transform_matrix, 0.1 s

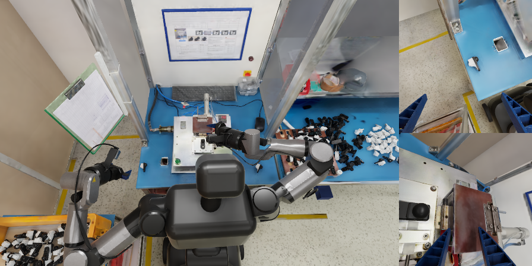R 422 -35 226, 59 63 -51, 67 -2 74, 41. L 244 415 193, 53 -19 -83, -37 -93 -2, 101. Camera -161 46 1213, 50 -3 -87, -5 -100 0
right matrix: -0.456 0.668 0.588 0.422 0.778 -0.021 0.628 -0.035 0.432 0.744 -0.510 0.226; gripper: 0.041
left matrix: 0.766 -0.367 0.527 0.244 -0.313 -0.930 -0.193 0.415 0.561 -0.018 -0.828 0.193; gripper: 0.101

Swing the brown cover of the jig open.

right matrix: -0.457 0.667 0.588 0.430 0.778 -0.022 0.628 -0.027 0.432 0.744 -0.509 0.223; gripper: 0.040
